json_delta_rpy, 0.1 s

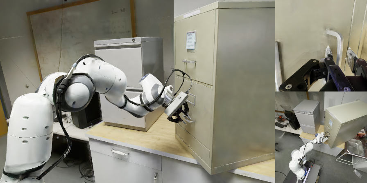R 716 -250 220, 48 -45 -75, -56 49 -66, 28. Camera -177 -528 627, 81 53 -25, 53 -84 -6

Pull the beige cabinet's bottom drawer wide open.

{"arm": {"position": {"x": 0.2, "y": 0.6, "z": -0.4}, "rotation": {"roll": 0.0, "pitch": -0.1, "yaw": 0.0}}}
